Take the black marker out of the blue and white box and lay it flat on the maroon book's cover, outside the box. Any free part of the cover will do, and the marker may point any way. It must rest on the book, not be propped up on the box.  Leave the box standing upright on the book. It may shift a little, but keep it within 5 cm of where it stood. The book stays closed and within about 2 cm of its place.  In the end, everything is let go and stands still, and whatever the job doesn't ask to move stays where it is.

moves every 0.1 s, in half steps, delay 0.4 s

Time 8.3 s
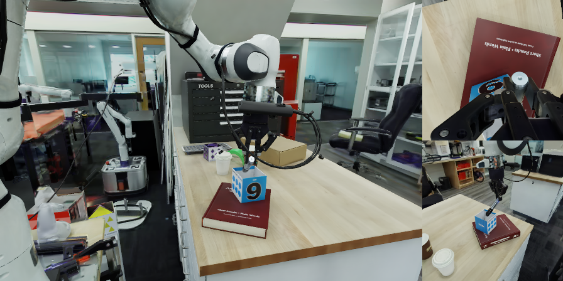C517 R529566412492599492400492505021e444456351

hold
R498504501
R500504503
R501502504
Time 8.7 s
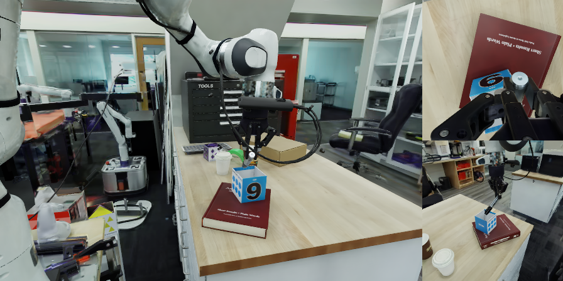C517 R530563412494600493400494502021e442456350

hold
hold
hold
hold
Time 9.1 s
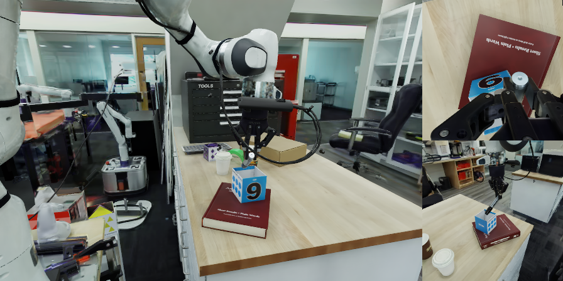C517 R529563412493600493400493502021e442455349

hold
R494502499514496501490
R488502495528492500490
R479502484540486501490
R469498468544482500490
R460502460544480497490
R456510461546480496490
R454538466542482494490
R456562469537482495490
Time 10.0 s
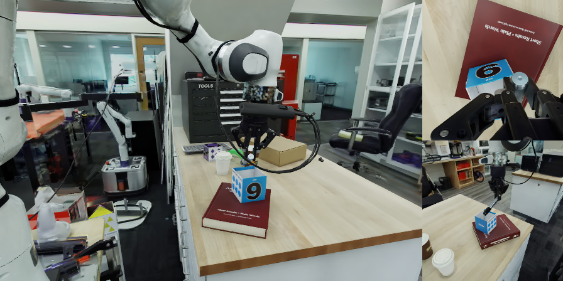C517 R528565413491599511400491496021e440454347

R464564475527484496490
R469574481523486497490
R478580489517488496490
R486588496516490497490
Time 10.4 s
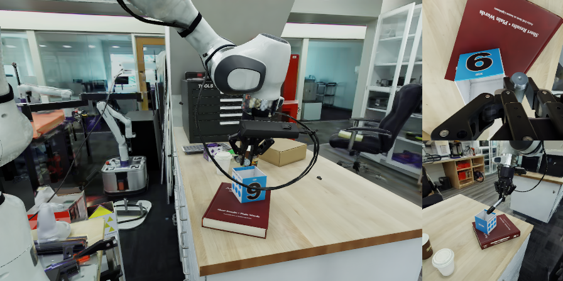C517 R524569409489594534401494486021e437451343

R489596496514492499490
R492598499514492499490
R494590499514492499490
R496580501512492498490
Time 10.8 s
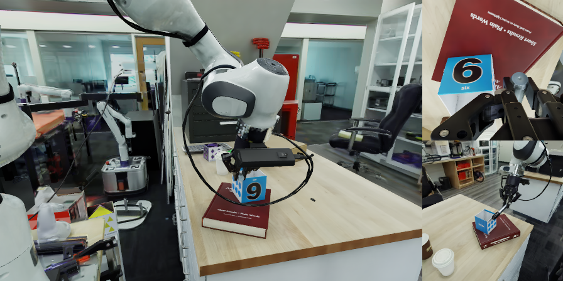C517 R520580406488590543402497481021e439452342

R500566503509494498490
R501554504506494498490
R504542507506496498490
R505532509504496499490
